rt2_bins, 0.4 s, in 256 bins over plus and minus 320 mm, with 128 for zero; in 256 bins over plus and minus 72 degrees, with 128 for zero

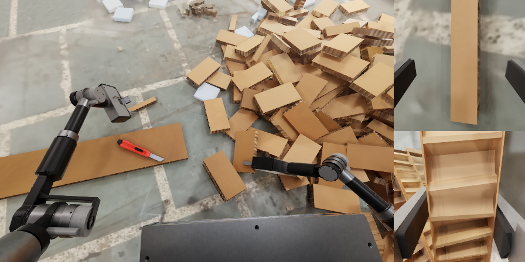R 395 -104 66, 30 52 -80, -7 -82 -56, 33. L 699 419 66, 43 -24 -87, -84 -45 -29, 62. Camera 230 137 822, 40 -4 -92, -5 -100 2

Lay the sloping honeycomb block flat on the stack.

0 128 128 128 128 128 128 213 128 128 128 128 128 128 67
